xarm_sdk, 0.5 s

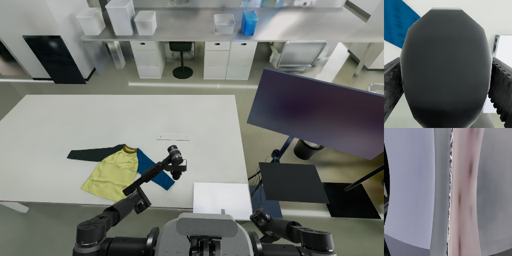R 303 -148 15, 100 0 0, 0 -1 -100, 52. L 496 168 185, 0 0 -100, 1 -100 0, 60. Camera -71 23 1336, 64 4 -77, 4 -100 -1
right.set_servo_cartesian([303.2, -147.8, 15.1, -89.9, -0.8, -90.0])
right.set_gripper_position(555)
left.set_servo_cartesian([495.8, 167.6, 185.3, -179.9, 0.2, 0.4])
left.set_gripper_position(632)

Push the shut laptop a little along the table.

right.set_servo_cartesian([287.4, -147.5, 15.4, -89.9, -0.8, -90.0])
right.set_gripper_position(554)
left.set_servo_cartesian([495.7, 165.1, 185.3, -180.0, 0.0, 0.0])
left.set_gripper_position(579)
